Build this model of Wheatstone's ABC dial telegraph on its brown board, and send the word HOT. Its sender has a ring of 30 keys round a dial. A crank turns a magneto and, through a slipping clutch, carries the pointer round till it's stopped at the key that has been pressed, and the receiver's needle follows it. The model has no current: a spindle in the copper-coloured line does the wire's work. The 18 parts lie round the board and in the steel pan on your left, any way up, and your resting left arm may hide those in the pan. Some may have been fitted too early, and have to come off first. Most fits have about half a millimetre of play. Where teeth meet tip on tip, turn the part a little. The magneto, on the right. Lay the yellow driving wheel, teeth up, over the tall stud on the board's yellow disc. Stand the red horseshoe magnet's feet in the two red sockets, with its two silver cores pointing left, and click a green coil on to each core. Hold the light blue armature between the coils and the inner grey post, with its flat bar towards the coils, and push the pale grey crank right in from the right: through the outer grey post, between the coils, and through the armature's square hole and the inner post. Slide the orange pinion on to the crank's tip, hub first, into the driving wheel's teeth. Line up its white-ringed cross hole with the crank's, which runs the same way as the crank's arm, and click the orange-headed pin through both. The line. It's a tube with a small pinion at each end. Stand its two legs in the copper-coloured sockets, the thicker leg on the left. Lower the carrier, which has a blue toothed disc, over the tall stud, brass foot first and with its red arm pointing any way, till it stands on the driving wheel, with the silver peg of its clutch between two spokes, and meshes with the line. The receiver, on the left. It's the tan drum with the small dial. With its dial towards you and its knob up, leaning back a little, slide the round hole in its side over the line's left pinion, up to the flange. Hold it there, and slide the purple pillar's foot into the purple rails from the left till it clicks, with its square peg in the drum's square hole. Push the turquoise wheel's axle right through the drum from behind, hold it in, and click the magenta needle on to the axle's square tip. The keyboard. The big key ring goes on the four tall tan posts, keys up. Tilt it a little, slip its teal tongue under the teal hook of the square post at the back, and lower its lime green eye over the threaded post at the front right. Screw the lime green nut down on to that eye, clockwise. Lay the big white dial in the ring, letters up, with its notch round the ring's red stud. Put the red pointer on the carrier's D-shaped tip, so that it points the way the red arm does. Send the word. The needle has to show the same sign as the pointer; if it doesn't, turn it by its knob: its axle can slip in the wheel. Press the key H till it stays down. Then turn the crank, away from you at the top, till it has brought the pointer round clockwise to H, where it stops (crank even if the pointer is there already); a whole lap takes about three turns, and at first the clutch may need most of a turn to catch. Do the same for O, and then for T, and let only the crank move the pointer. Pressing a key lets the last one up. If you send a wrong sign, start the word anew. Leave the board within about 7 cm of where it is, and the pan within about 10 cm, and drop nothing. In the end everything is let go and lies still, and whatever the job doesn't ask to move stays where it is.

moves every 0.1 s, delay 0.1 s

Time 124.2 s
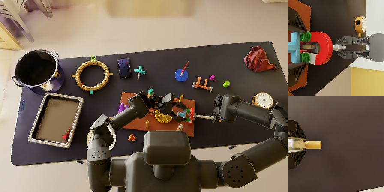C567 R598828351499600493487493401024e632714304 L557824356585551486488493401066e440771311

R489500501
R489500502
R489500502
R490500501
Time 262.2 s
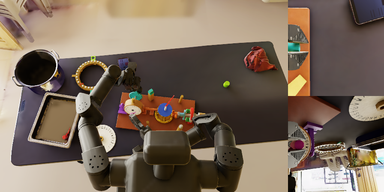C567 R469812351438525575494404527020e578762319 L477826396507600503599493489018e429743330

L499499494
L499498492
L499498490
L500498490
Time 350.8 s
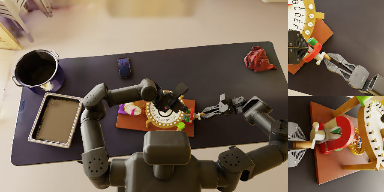C567 R582831358428569493511522597017e634731296 L550795356549586514556482419000e436734335

R501500502 L500497500
R501500502
R501500502
R501500502
R501500502
R501500502
R501500502
R501500502
R500501499 L493500495502505502500
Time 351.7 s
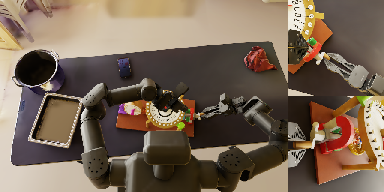C567 R582831358428569493511522597017e634731296 L550794356548586514556482419000e436733335

R500502496 L487499490504511503500
R499505493 L481497487507518505500
R499506491 L477495484509522507500
R498506487 L477493483510524507500
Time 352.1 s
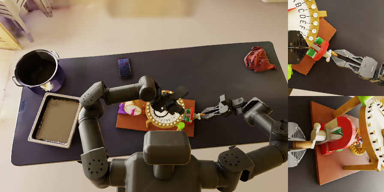C567 R582832357428569494512521597017e634731295 L544794351546588511540491409000e434729335

R498505484 L477494484509525506500
R497502482 L478494484509525506500
R497499482 L479494484509525506500
R497494484 L480495483508526506500
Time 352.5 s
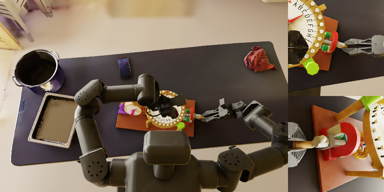C567 R581834352428570494512521597017e636730292 L535791345541591507504506400000e431721336

R498491486 L479497484507525506500
R498489490 L480499485507525505500
R499488492 L479501485507526505500
R499486495 L479503485507526505500
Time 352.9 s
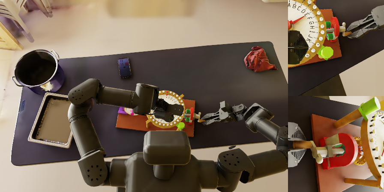C567 R581831347428569493512521597017e638727288 L528790339536593503466516407000e427711335

R500485498 L480505486506526505500
R500485501 L483511489505524505500e493491496
R500485503 L487516493504522504500e496499498
R501486507 L493519493501512502500
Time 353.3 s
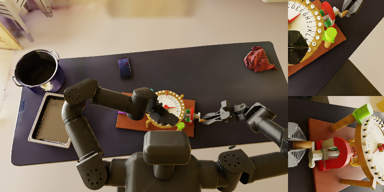C567 R581826347428569493512521597017e639724285 L522792334531595499433521428000e423704333

R501487509 L495520498500503501500
R501489511 L499513499
R502491513 L499505499
R502495515
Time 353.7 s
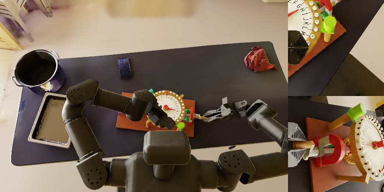C567 R581822350428569493512522597017e639723286 L520798333529596498428520433000e423705333

R502497516
R502501516
R502504515
R502507512
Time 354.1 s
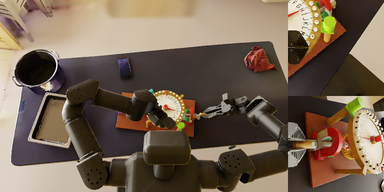C567 R582822356428569493512521597017e638725289 L520798333529596498428520433000e423705333

R501509510
R501511507
R500513505e495512504
R500514501e496512501
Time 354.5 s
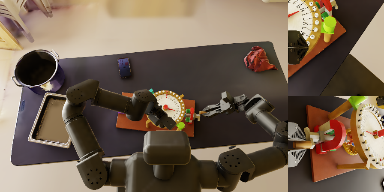C567 R582825359428569493511521597017e636728293 L520798333529596498428521433000e423705333

R500514499
R499513495
R499513492
R499511489
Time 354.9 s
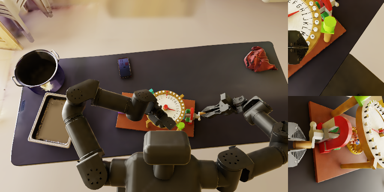C567 R582830359428569494512521597017e634732294 L520798333529596498428520433000e423705333

R498510486
R498507483
R497505481
R497501480
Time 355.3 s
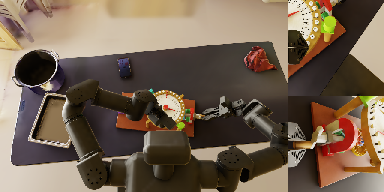C567 R582833355428570495513520597017e635732292 L520798333529596498428520433000e423706333

R497497480
R498493485
R498490488
R498488490
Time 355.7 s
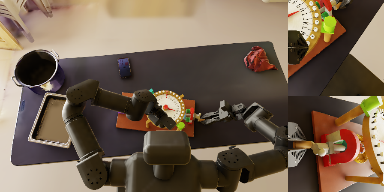C567 R581832349428569494512521597017e637729288 L520798333529596498428520433000e423706333

R499486493
R499485497
R500485499
R500486502
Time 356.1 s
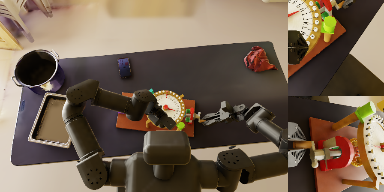C567 R581828346428569494512521597017e639726285 L520798333529596498428520433000e423706333

R500487504
R500489504
R500491504
R500495503
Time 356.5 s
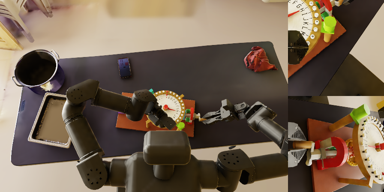C567 R581824347428570493512521597017e640724284 L520798333529596498428520433000e423706333

R500497502
R500497501
R500498501
R500498501
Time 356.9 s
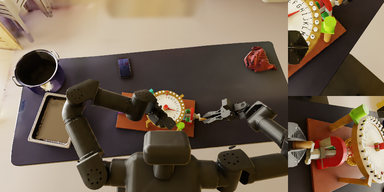C567 R581823348428569493512521597017e640724284 L520798333529596498428520433000e423706333

R500498501
hold
hold
hold
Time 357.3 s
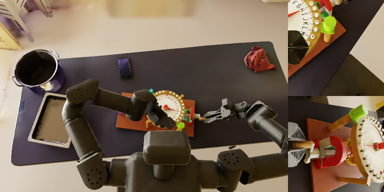C567 R581823348428569493512521597017e640724284 L520798333529596498428520433000e423706333

hold
L500503500
L500506499
L500508499
L500509500
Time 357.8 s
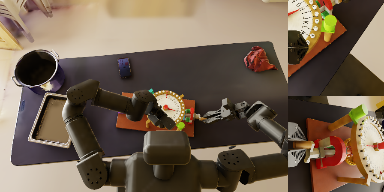C567 R581823348428569493512521597017e640724284 L520799333529596498428520433000e423706333

L500508500
L501508499
L501507499
L501507499
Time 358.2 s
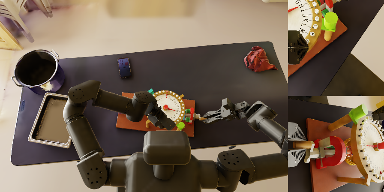C567 R581823348428569493512521597017e640724284 L520802333529596498428520433000e424708334

L501505499
L501503499
L500500499
L500497499
L500490499
L500484499
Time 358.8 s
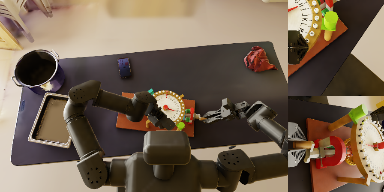C567 R581823348428569493512521597017e640724284 L520802333529596498428520433000e424708334

L501483501
L501484501
L501489501
L501492501
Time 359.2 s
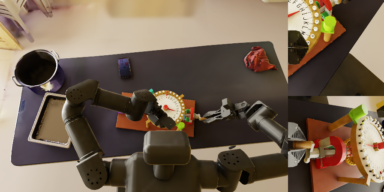C567 R581823348428569493512521597017e640724284 L520797333529596498428520433000e423705333

L500496500
L500498500
hold
hold
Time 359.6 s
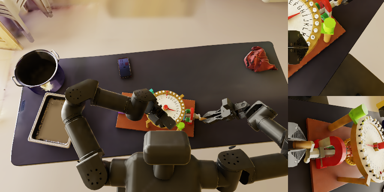C567 R581823348428569493512521597017e640724284 L520795333529596498428520433000e422704333

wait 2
R500499501 L493498507499495501500
R500498503 L485496514497489502500
R501496506 L476493523495481503500
R501494508 L471491528493476504500
R502495511 L471492530493474504500
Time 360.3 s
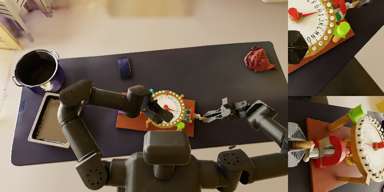C567 R581822349428569493511522597017e640724285 L512794338526597497443513419000e418704331

R502496514 L473493528494473504500
R502498516 L479502523495475504500
R502500516 L484509518495478504500e499521502
R502503515 L492516508497488502500e501522502
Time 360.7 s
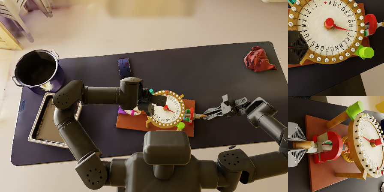C567 R581821353428569492511522597017e639725287 L501793349521598497477502403000e414706329

R502505514 L500518501499496500500
R502508512 L501512499
R502510510 L500505500
R502511508
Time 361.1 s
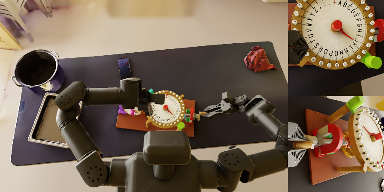C567 R582823357428569493511521597017e637727291 L500798350520598497484500401000e414712329

R501512506
R501514503
R501514501
R500514498
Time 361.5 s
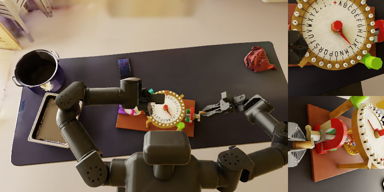C567 R582827359428569493511521597017e635730293 L499798350520598497484500401000e414712329

R500514496
R499514493
R499514491
R499512489
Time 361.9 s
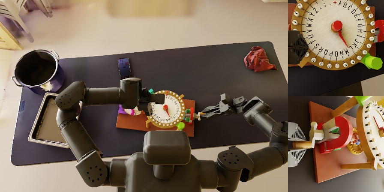C567 R582831358428569494512521597017e634732294 L500798350520598497484500401000e414712329

R498510487
R498507486
R498504485
R498501486
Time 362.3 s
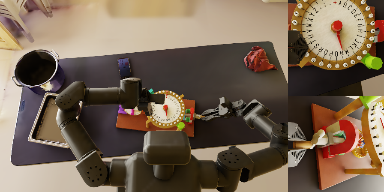C567 R581834354428569494512521597017e635732292 L500798350520598497484500401000e414712329

R498498488
R499496490
R499495491
R499493492
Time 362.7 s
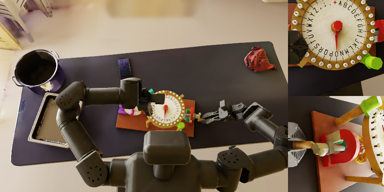C567 R581832349428569493511522597017e637730289 L500798350520598497484500401000e414712329

R499492493
R500491496
R500490497
R500489499
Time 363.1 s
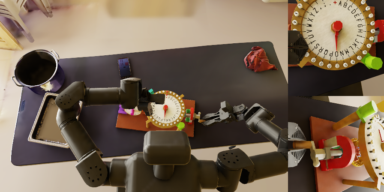C567 R580829346428569493511521597017e639727286 L500798350520598497484500401000e414712329

R500489501
R501489503
R501489504
R501491506
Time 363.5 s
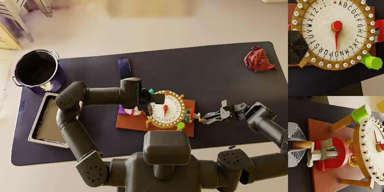C567 R581824347428569493511521597017e640725284 L500798350520598497484500401000e414712329

R501493507
R501495506
R501496506
R501497505
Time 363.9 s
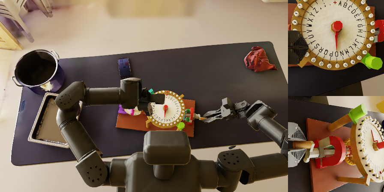C567 R581822348428569493511522597017e640724284 L500798350520598497484500401000e414712329

R501497504
R500498503
R500498503
R500498503
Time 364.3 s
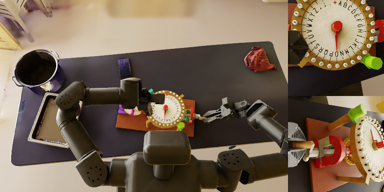C567 R581822349428569493511522597017e640724285 L500798350520598497484500401000e414712329

R500498503
R500499503
hold
hold
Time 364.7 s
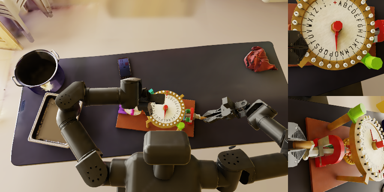C567 R581822349428569493511522597017e640724285 L500798350520598497484500401000e414712329

hold
L500503500
L500505500
L500507499
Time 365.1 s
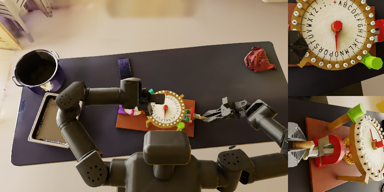C567 R581822349428569493511522597017e640724285 L500799350520598497484500401000e414712329

L500508500
L500509500
L499508500
L500507500
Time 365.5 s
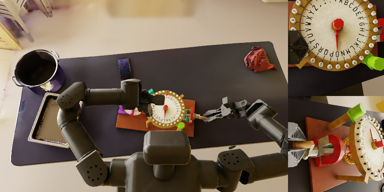C567 R581822350428569493511521597017e640724285 L500802350520598497484500401000e414714329

L500507500
L500505500
L500503500
L500500500
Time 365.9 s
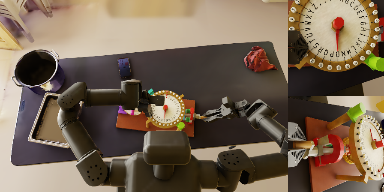C567 R581822350428569493511521597017e640724285 L500803350520598497484500401000e414714329

L500497500
L500490500
L500484500
L500483501
L499484502
L499489501
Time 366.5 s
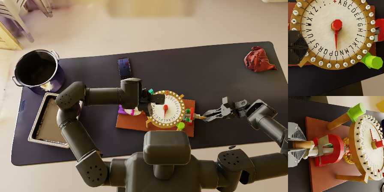C567 R581822350428569493511521597017e640724285 L500798349520598497484500401000e414712329

L500492501
L500496500
L500498500
L499499500
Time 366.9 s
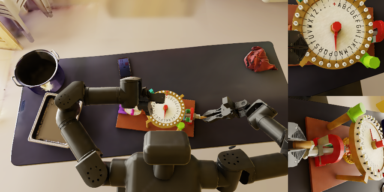C567 R581822350428569493511521597017e640724285 L500796350520598497484500401000e413710329

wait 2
R501499501 L487499503502502498540
R501498502 L474499506503504497540
R501497505 L453500509507507497540
R502496509 L441500511511511495534
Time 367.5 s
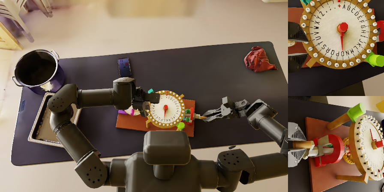C567 R581822350428569493511522597017e639724285 L492795352523597501479505402032e405710322

R502497513 L435501509512513495522
R503499515 L437502508513513495513
R503502514 L437502508514513495505e460523428
R502504513 L437502510514513495500e471523433
